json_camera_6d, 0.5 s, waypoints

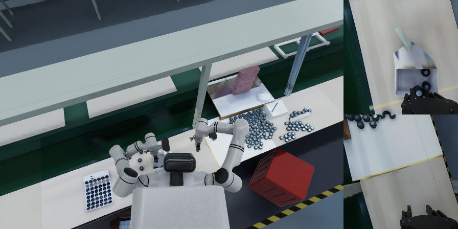R 173 225 1341, 1 51 86, 10 85 -51, 42. L -108 306 1349, 3 51 86, 15 85 -51, 29. Camera 1409, -2 -51 -86
{"right": {"position": [0.173, 0.225, 1.341], "rotation": [0.995, -0.089, 0.037, 0.095, 0.854, -0.511], "gripper": 0.042}, "left": {"position": [-0.108, 0.306, 1.349], "rotation": [0.988, -0.145, 0.054, 0.152, 0.847, -0.509], "gripper": 0.029}}

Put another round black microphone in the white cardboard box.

{"right": {"position": [0.173, 0.224, 1.341], "rotation": [0.995, -0.089, 0.038, 0.095, 0.855, -0.510], "gripper": 0.043}, "left": {"position": [-0.093, 0.309, 1.368], "rotation": [0.988, -0.141, 0.056, 0.150, 0.849, -0.506], "gripper": 0.024}}
